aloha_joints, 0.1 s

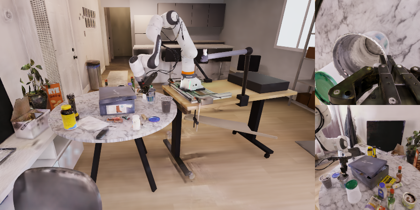R joints -12 26 30 -126 -25 121 87, 414 109 124, -35 -28 -89, 68 57 -45, 8. Camera 779 1530 635, -28 -88 -39, -95 30 0
[-0.205, 0.446, 0.532, -2.206, -0.442, 2.114, 1.527, 0.09]

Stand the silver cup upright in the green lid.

[-0.205, 0.422, 0.537, -2.212, -0.428, 2.101, 1.518, 0.09]
